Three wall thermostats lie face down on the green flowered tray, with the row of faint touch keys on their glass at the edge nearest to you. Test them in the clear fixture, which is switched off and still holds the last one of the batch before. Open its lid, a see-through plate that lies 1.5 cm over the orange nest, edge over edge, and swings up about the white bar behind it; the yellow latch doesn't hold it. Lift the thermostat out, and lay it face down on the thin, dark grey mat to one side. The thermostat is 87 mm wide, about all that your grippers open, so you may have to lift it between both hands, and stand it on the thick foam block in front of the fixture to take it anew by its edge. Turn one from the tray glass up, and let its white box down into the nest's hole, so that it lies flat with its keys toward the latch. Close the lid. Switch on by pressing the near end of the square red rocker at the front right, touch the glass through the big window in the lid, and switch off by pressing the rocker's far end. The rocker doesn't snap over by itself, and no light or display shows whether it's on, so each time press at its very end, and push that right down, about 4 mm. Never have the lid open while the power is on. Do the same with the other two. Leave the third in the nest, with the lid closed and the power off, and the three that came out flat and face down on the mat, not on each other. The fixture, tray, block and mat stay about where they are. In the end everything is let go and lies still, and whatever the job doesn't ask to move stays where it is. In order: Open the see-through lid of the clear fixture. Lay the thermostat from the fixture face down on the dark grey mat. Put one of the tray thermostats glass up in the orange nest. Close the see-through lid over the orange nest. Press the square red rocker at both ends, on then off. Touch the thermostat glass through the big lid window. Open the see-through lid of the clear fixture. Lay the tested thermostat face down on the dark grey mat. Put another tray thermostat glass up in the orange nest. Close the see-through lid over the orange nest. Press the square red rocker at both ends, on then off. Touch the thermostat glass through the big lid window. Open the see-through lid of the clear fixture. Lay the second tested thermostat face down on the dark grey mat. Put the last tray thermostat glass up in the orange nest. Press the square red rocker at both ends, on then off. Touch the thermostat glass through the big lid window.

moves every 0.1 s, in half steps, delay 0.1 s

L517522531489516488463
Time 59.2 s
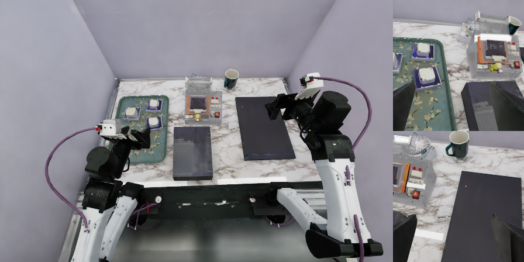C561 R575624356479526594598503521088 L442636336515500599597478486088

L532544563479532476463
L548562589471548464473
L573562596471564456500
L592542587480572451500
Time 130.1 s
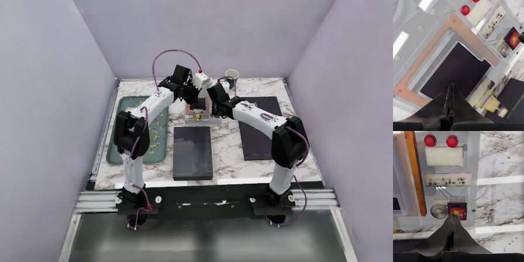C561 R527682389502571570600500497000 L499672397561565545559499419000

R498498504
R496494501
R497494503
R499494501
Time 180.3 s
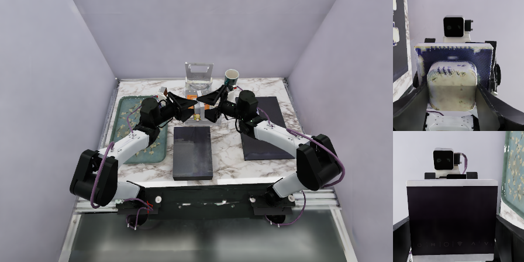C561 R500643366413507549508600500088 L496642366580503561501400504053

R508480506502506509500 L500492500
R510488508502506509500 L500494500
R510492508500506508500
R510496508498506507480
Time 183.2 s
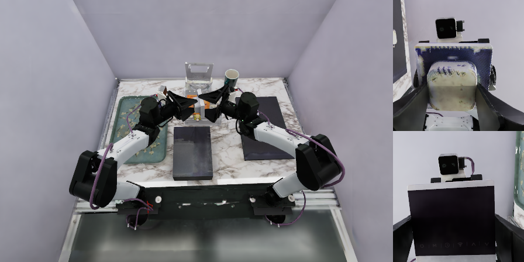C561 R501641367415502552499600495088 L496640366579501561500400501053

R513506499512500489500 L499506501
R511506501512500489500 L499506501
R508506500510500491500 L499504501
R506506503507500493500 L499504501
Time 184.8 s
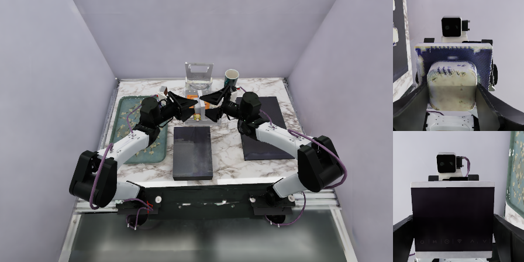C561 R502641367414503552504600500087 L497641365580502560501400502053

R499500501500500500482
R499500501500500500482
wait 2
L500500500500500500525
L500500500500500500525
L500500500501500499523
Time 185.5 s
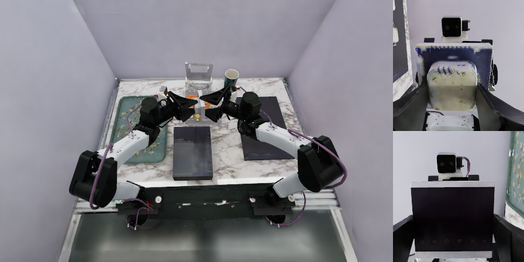C561 R503642368416503553504600500087 L497641365580503560501400503075

R496500496
R495500491501494501490
R495500491500494500490 L500496500
R495500491 L499494499
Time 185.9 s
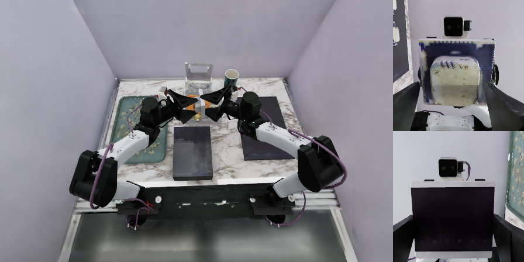C561 R503642368416503554504600500087 L497641365580503560501400503077

R503500494 L480496499
R512500495 L463496498
R521500497501498499490 L436496498
R530502500502500496490 L423490492
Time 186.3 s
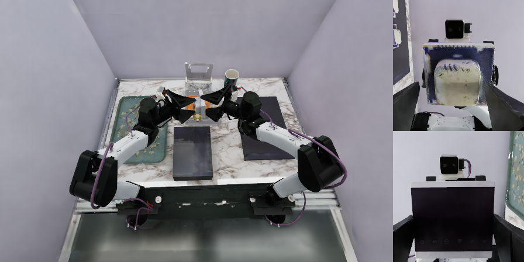C561 R504641368415503553504600500087 L492643367578504562501400504077

R521512505507506478490 L425478498517508504500
R508524509512512460490 L437468505529512509500
R493538517514520441490 L457462528551516518500
R487540528518526430490 L472458550568520528500
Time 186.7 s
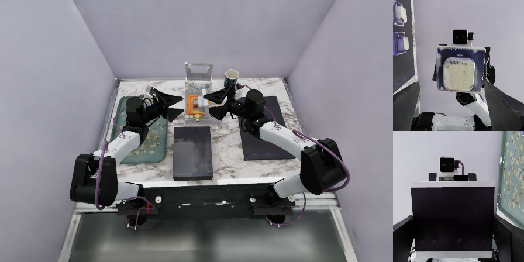C561 R507642370419510558516599505087 L479643370577502563503400499077

R484544528520530423490 L478454568582520534500
R487552528520532417490 L478450574589518536500
R497562532519536416490 L475450571593518537460
R502570538519538413490 L475450571593516537460
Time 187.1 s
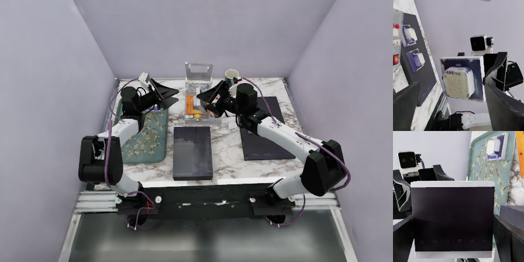C561 R503643374432525569547587515087 L475640383582493557515407466066

R503578543517538412490 L474452572594516539460
R505584544516538410490 L474456572593514537462
R506578540516540410490 L472460574591514539466
R511568539517540412490 L472464574590512537484
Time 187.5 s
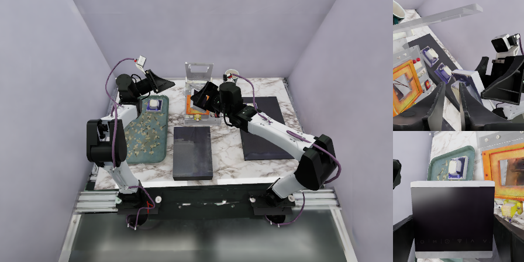C561 R501651379455538581577562514087 L471635396587486546525432431000

R512558537520540412490 L471464575589512539500
R515552538523540412490 L471466575587512537500
R517550536523540412490 L469468576584510537500
R518548532523540412490 L469472576582510537500
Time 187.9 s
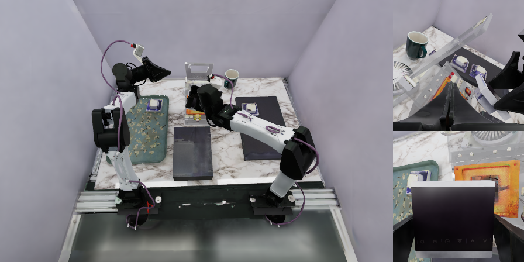C561 R498656385482539590595530507087 L466631410592483535529471409000

R520546531520538420490 L479482551558508526500
R523542528518536427490 L487490525534504517500
R524538527514528444490 L496496504514502509500
R521534527512522460490 L497490500507500505500
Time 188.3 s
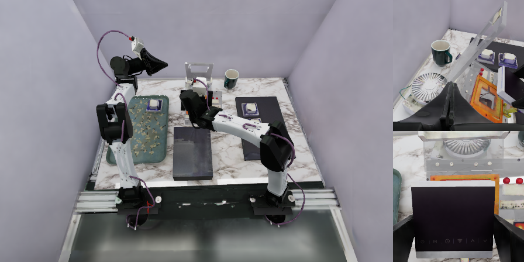C561 R499663390505533594600497496087 L463630416595486528527496404000

R517530525507516475490 L499488501
R510530526505512485490 L497486503
R508532527505510490490 L497486503
R511538530503508492490 L499488501
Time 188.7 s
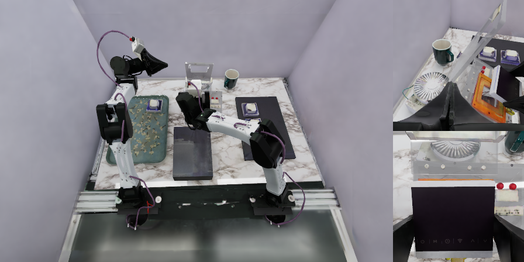C561 R498667393509530595599490494087 L463630416595486527527498404000

R516534526502510490490 L499490501
R516526518500508492490 L497494500
R512520508500508492490 L499492499
R508514503499506493490 L499492499
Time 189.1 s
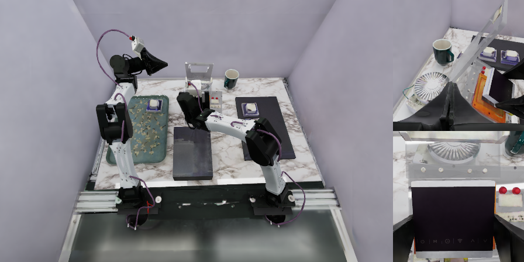C561 R499669396510529595599490492087 L463630417595487528528497404000

R508514500499506493490 L500492497
R508516500499506493490 L500492497
R508514500499506493490 L500492497
R508512500499506493490 L500492497
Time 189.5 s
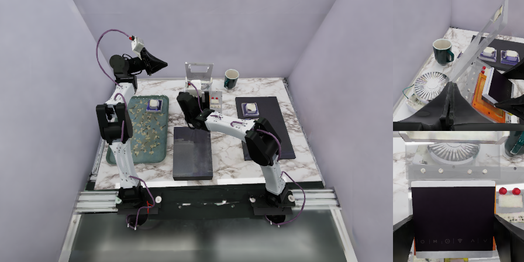C561 R499670396512529595599489491087 L463630417595487528528497404000

R506506500499504496490 L500492497
R504500499 L500492497
R503498497 L500492497
R503500497 L500494497
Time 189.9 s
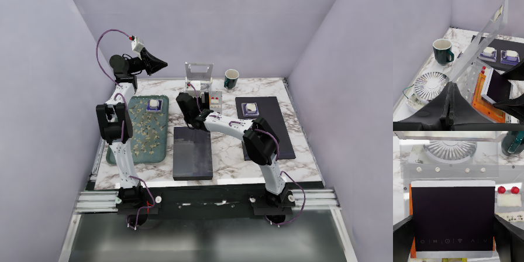C561 R500671397514528595599488489087 L463630417595487528528497404000

R502502496 L500494497
L500494497
L500494497
L500494497
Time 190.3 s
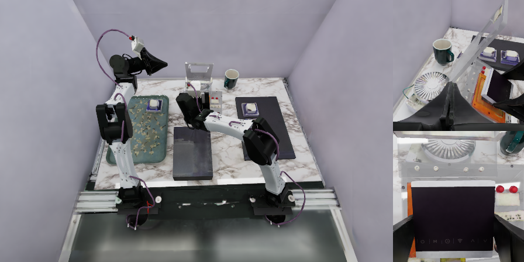C561 R500671396514529595598486489087 L463630417595487528528497404000

L500496500
hold
hold
hold
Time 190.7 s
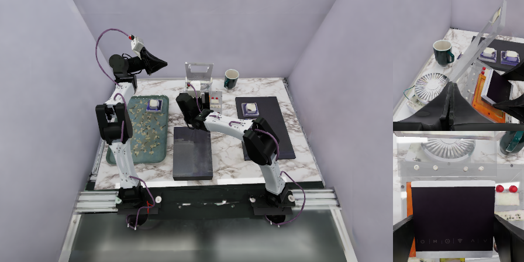C561 R500671396514529595598486489087 L463629416595486528528498404000

R499504501
R500512503
R500516503
R500522503501500499490
R498524504
R500530506
R501538504
R503542503 L500504503
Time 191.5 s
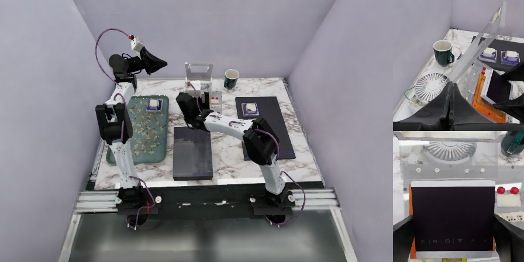C561 R500671397514528595599488489087 L463629416595486528528498404000

R504540502 L500504503
R506536500 L501504501
R506532500 L501504501
R506532500 L501504501
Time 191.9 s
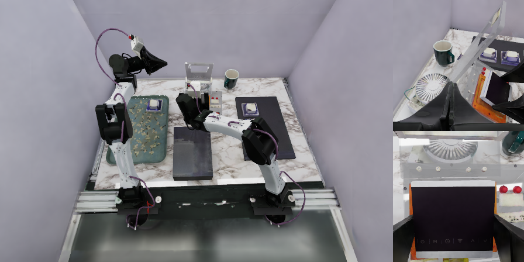C561 R500672397514528595599488489087 L463628416595486528528499404000

R506532500 L499504501
R506530500 L499504501
R504520502 L499504501
R503506503 L500504500
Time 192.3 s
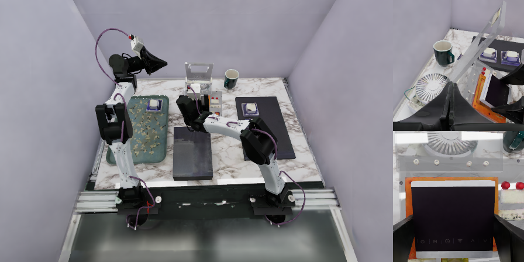C561 R500676397514528595598486490087 L463628416595486528528499404000

R503496503 L501504501
R503496503 L500504500
R501498501 L500504500
R501496501 L500504500
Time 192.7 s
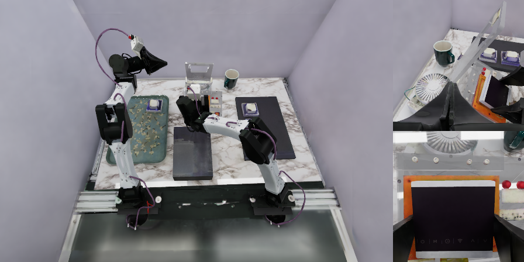C561 R500676397514528595598486489087 L463628416595486528528499404000

L500504500
L500504500
L500504500
L500504500
L500504500
L500504500
L500504500
L500504500
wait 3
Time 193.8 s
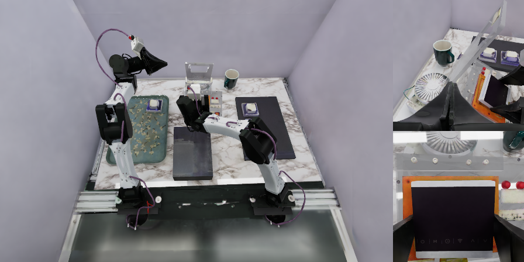C561 R500676397515528595598486489087 L463629416595486528528498404000

hold
R496502496
R492504491
R489508485
R485512481
R481514476
R480518475
R483520478498500504490
R484524479494498505490
R488526487490496509490
R491526490485492511490
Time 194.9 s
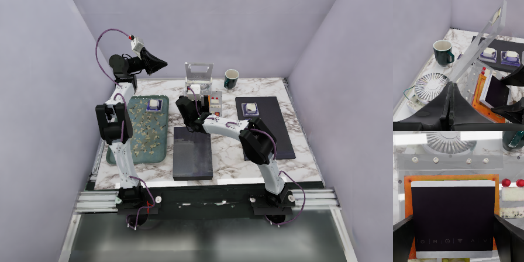C561 R500676397515527595598488487087 L463629416595486528528498404000

R492528494481488515490
R490530495478484514490
R493530495477484513490
R492528497480486510490
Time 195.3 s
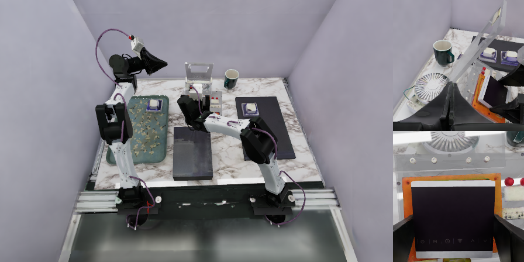C561 R500678398512532594599493490087 L463629416595486528528498404000

R493526498483488508490
R494526500484488506490
R497526503484488506490
R500528506484490506490
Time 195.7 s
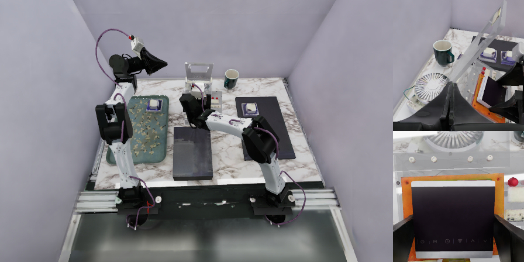C561 R501678399509536593600496492087 L463629416595486528528498404000

R498526504486492505490
R499524501487494504490
R496518498491494502490
R497518497492496500490
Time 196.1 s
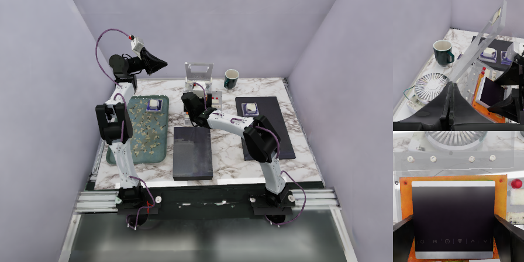C561 R501679399506538592600498494087 L463629416595486528528498404000

R497518497492496500490
R497518497492496500490
R497518497493496501490
R497518497494496500490
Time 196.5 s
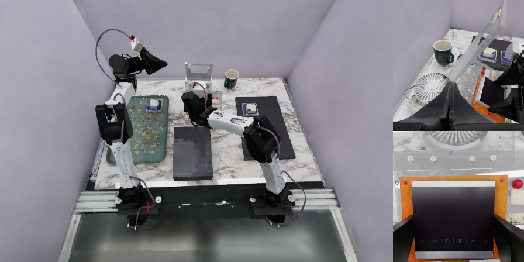C561 R501679399505539592600498495087 L463629416595486528528498404000

R499518496494498500490
R499516496
R500506497497500500514
R500496500501500501500
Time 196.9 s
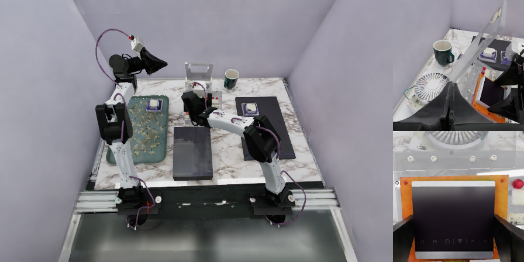C561 R501679399505540592600499495087 L463629416595486528528498404000

R499486499
R500474497506500503500
R499476484500500503500
R499476472493500504500
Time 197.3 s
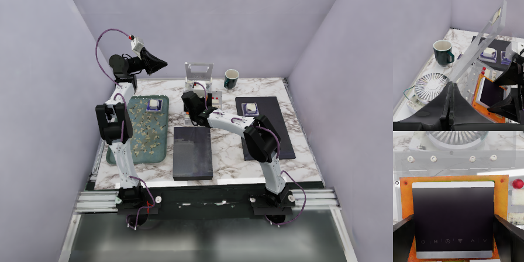C561 R501679399505540592600499495087 L463629416595486528528498404000

R498478456487498504500
R496478445483498502500
R496468439484498501500 L528498513
R496460436486498499500 L555496523
